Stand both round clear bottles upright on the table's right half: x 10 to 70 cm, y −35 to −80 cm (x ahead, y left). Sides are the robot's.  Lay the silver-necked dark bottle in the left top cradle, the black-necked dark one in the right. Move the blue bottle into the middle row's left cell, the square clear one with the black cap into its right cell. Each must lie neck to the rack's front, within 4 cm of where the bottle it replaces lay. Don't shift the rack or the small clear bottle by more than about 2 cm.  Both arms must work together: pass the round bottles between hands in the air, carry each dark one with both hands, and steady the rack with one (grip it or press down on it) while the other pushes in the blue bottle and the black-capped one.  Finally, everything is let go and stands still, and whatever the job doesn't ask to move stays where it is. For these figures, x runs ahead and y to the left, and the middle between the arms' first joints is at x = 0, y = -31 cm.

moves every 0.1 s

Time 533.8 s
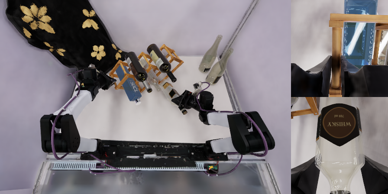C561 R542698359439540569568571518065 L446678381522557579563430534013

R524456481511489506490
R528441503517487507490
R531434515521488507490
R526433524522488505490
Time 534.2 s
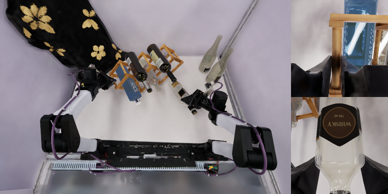C561 R556690360440536571565574517065 L446678381522557579563430534013

R521434528523489504490
R504451524519488502490
R491467521514488502490
R485476511512488501490
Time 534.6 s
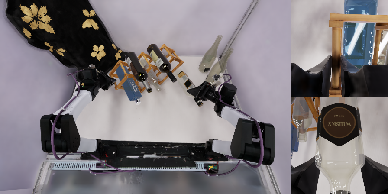C561 R562683368440530574564574522065 L446678381522557579563430534013

R485474506513489501490
R487469504515490500490
R489466504516491500490
R489466504516491500490
R490466504516491500490
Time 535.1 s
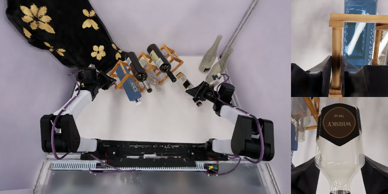C561 R561684368438531572563574522065 L446678381522557579563430534013

R490467504515491500490
R492471503514492500490
R494478501511494500490
R496487499507496500490
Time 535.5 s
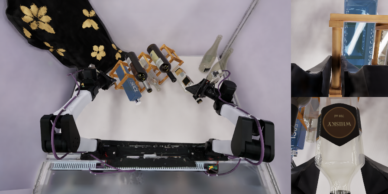C561 R559677369434523571561572533065 L446678381522557579563430534013

R498496499503498500490
hold
R501505500
R502506500498502500490
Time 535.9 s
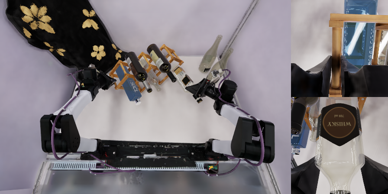C561 R558674369432520570560570539065 L446678381522557579563430534013

R502506501497502500490
R502506500497502500490
R502505500498502500490
R502505500498502500490
R502505500498502500490
R502505500498502500490
R501505500
R501505499
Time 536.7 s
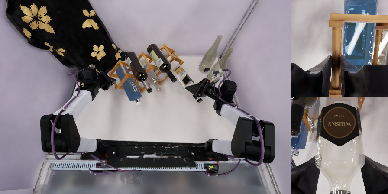C561 R558675370433520571561570538065 L446678381522557579563430534013

R500504499
R500504498
R499504498
R497505499
R495506500
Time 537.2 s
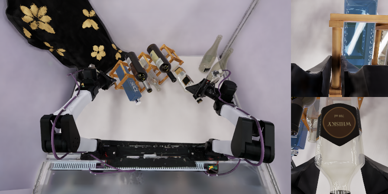C561 R558675369433521571561570537065 L446678381522557579563430534013

R493504504
R492503508
R493501512
R494498515
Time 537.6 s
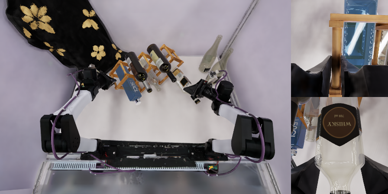C561 R556679370432523570561571535065 L446678381522557579563430534013

R495493518503501500490
R495489521505501500490
R495489522506500500490
R496491522506500500490
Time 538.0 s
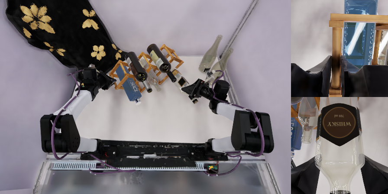C561 R554682371433526569561572532065 L446678381522557579563430534013

R498490519506500500490
R499487515506500500490
R500483513507500500490
R500483513507500500490
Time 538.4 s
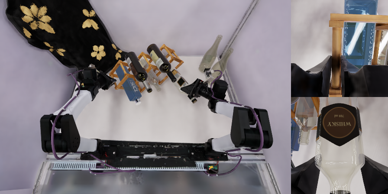C561 R553683373433526569561573532065 L446678381522557579563430534013

R500483513507500500490
R500483512507500500490
R500484511506500500490
R500488507505500500490
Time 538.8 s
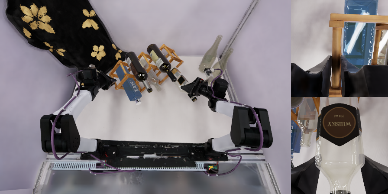C561 R553682375433525570561572533065 L446678381522558578562429535013

R500490506505500500490
R500491505505500500490
R500492504504500500490
R500492504504500499490
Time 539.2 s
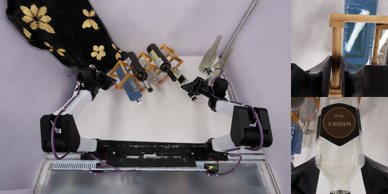C561 R553681375433524570560572534065 L447678381523558578561429535013

R500493503504500499490
R500495502
R501501498
R500510494495500500490
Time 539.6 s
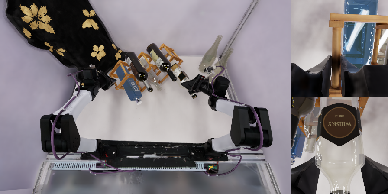C561 R553677378433519572561569539065 L447678381523558578561429535013

R500510493495499501490
R500510493495499501490
R503510490495499501490
R506509488495498501490
R509508486496498501490
R510507484497497501490
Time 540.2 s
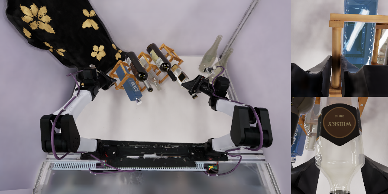C561 R554677377432519571560570539065 L447678381523558578562429535013

R509507486497498500490
R505506488497498500490
R502506489497498500490
R501506490497498500490
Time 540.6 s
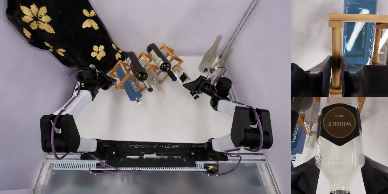C561 R555677376431519570560570539065 L447678381523558578562430534013

R501506491
R502506492
R502505493
R501505494
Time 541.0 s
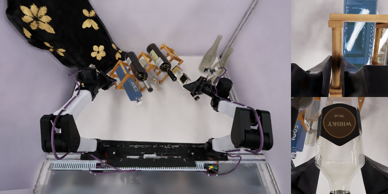C561 R556678374431520569560570539065 L447678381523558578562430534013

R500504496
R499503498
hold
hold
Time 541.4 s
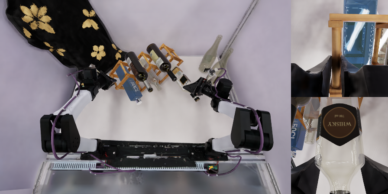C561 R556679373431521569559571538065 L447678381523558578562430534013

hold
R498499505
R497498510501501500490
R495498514
R495498518
R493498521
R491496524
R494492522503502500490
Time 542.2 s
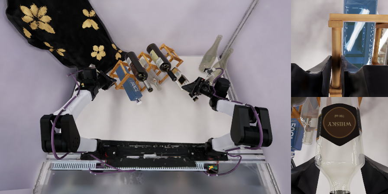C561 R554681375430523568559572537065 L447678381523558578562430534013

R497491520503502500490
R499490517503503500490
R500491516503503500490
R500492515502503501490
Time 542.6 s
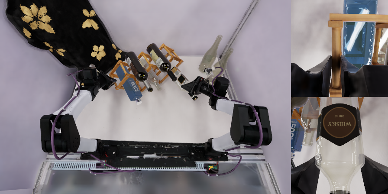C561 R553680376430522568559571538065 L447678381523558578563430534013

R500492515502503500490
R500493514502503500490
R500493512503503500490
R501494509503502500490
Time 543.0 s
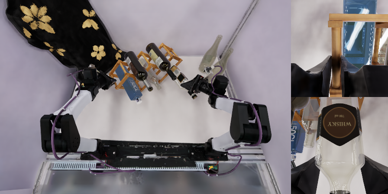C561 R553679378430522568559572537065 L446678381522557579562430534013

R502495506503502499490 L502500499
R502497502 L502500498
R500501496 L502500498
R499504494
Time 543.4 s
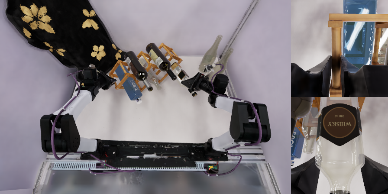C561 R554677381433520571561570538065 L446678381522557579562430534013

R499505493
R499505493
R499504494
R499504494
R499504494
R499504494
R499503496
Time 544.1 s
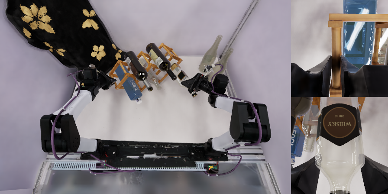C561 R553678380432521570560571538065 L446678381522557579562430534013

R500502497
R500501498
hold
hold
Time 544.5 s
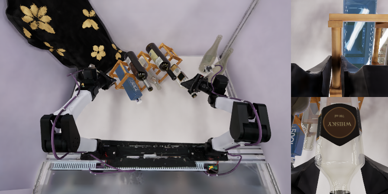C561 R553679380431522569560571537065 L446678381522557579562430534013

R500498500
R500497501
R500498501
hold
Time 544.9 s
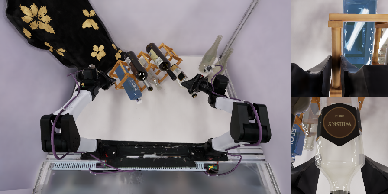C561 R553679379431521569560571537065 L446678381522557579562430534013

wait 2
R503499498
R504498496
R506494496500502498490
R506492497499503497490
R506494498499503497490
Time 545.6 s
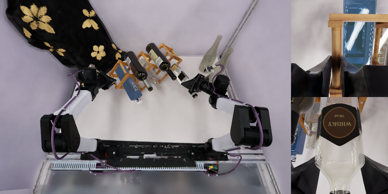C561 R553677378431521570560570538065 L446678381522557579562430534013

R505498501498503498490
R505501504499503499490
R505501505499503499490
R505501505
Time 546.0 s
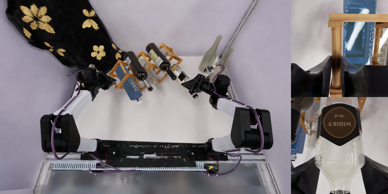C561 R553676377432522570561569538065 L446678381522557579562430534013

R505500505
R504500505
R504500505
R503499504
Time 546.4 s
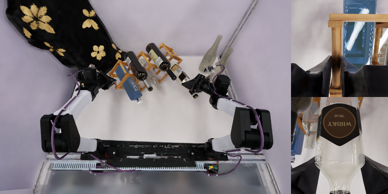C561 R554677377433524571562569536065 L446678381522557579562430534013

R501498503
R500497503
R499497502
R499497502
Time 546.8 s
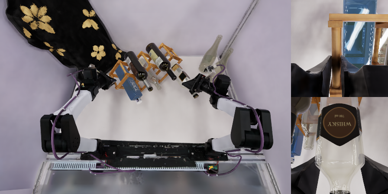C561 R555677378434524571563569535065 L446678381522557579562430534013

R499498501
hold
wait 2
R497500504
R496500508
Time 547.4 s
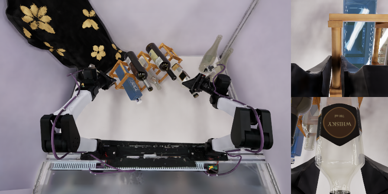C561 R555676379434523572563569536065 L446678381522557579562430534013

R494501511
R493503512
R493504508
R494502505
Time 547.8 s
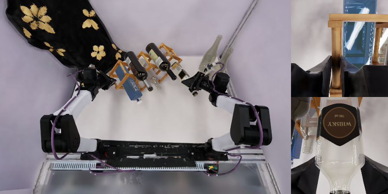C561 R554677381434524572564569535065 L446678381522558579562430534013

R495499503
R496499502
R496499502
R497499501
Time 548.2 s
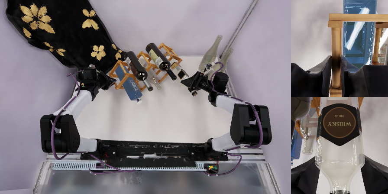C561 R553677382434524571564569536065 L446678381522558579562430534013

hold
hold
hold
hold
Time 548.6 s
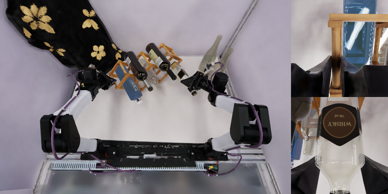C561 R553676382434523572563569536065 L446678381522558579562430534013

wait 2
R497500507
R495500513499501500490
R492500519
R491499521
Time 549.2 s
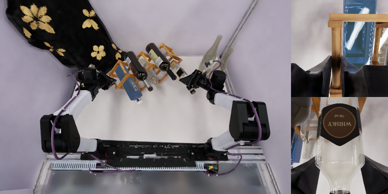C561 R552676385434524571563569535065 L446678381522558579562430534013

R491499521
R491499521
R491498521
R491498521
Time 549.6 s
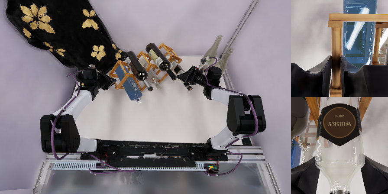C561 R548677392434524571563569535065 L446678381522558579562430534013

R491497521
R491497521
R491497520500500500490
R491497520
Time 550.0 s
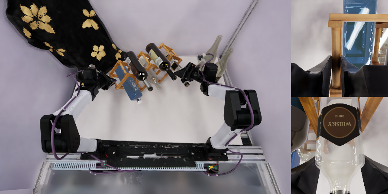C561 R545676397434524571563569535065 L446678381522558579562430534013

R494498514
R497500507
hold
R501503499
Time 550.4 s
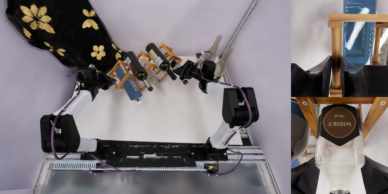C561 R543675401434523571563569537065 L446678381522558579562430534013

R501502499
R501502499
hold
hold
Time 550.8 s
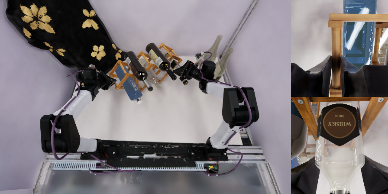C561 R543676401434525571563569535065 L446678381522558579562430534013

hold
R500497500
R500497500
R500497500
R500497500
R499497503
R498497507
R497497509
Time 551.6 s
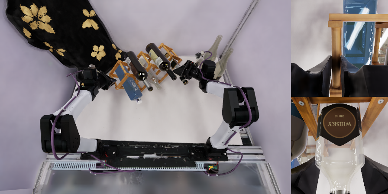C561 R543675402434524571563569535065 L446678381522558579562430534013

R495500511
R494504511
R495505511
R497504508
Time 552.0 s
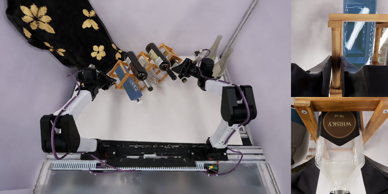C561 R541675404433524571563569536065 L446678381522558579562430534013

R499504505
R501504503
R501504503
R501504503
R501504503
R501504502
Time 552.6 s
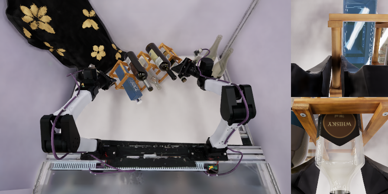C561 R541675405434524571563569536065 L446678381522558579562430534013

R501503501
hold
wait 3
R498501503
R496502507499500499490
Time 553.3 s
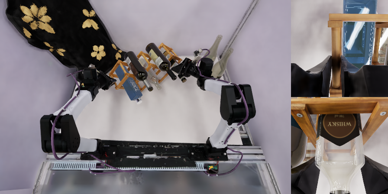C561 R541676405434524571563569535065 L446678381522558579562430534013

R494504510
R493504511498500499490
R493506509497500498490
R493508507496499498490
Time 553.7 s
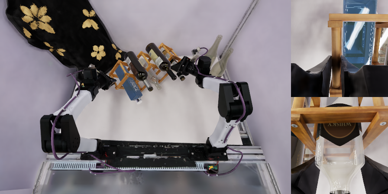C561 R540676409434525571564569534065 L446678381522558579562430534013

R496507504496500498490
R497505501497500498490
R499504499
R499502499
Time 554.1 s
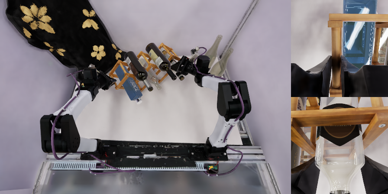C561 R539678410435528571564570532065 L446678381522558579562430534013

R499501499
hold
hold
hold
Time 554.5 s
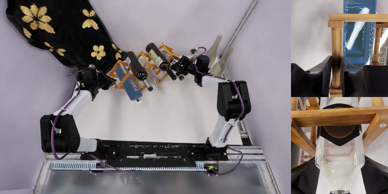C561 R538678410435528570564570531065 L446678381522558579562430534013

hold
hold
hold
hold
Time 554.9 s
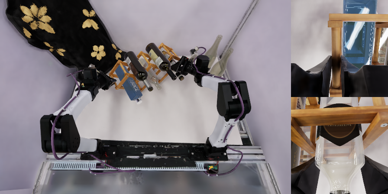C561 R538678410435529570565569532065 L446678381522558579562430534013

R501500500500500500521 L500500501500500500540
R501500500500500500521 L500500501500500500540
R501500500500500500520 L500500501500499500539
R501508495497500500500 L500500501500499499507
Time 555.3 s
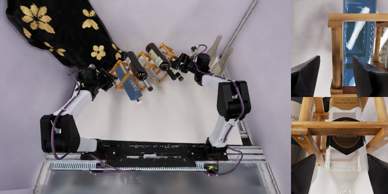C561 R538674412435524572565567536085 L446678381522558579563430534053

R501516491493500500500
R501516491493500500500
R501516491494500500500
R501515492494500500500
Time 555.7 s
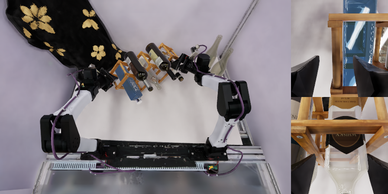C561 R538675412435525572565568535085 L446678381522558579563430534054

R507509490493499500500 L498496485497499499500
R512501490494498500500 L495493470494500499500
R523491483495497500500 L491481452494501499500
R533483477497498500500 L488474440495501499500
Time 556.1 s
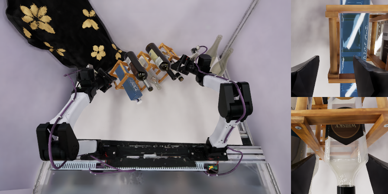C561 R540674408433527569563569534085 L445672375522557579563430533054

R541480471 L486474445497500499500
R543481467 L487479454498500500500
R537486471498499499500 L493496470496502500500
R532491477498500499500 L498508482494502500500
